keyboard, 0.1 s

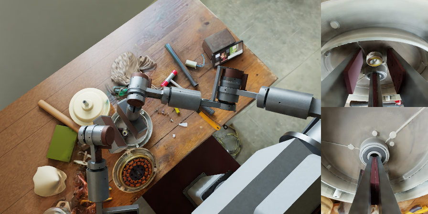R -139 1174 232, -18 97 -14, 59 0 -81, 0. L -170 1186 211, 29 94 18, -52 0 86, 31. Camera 1206, 0 96 27, 100 0 0

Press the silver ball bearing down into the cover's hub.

R> d1 r9 s1 L> x1
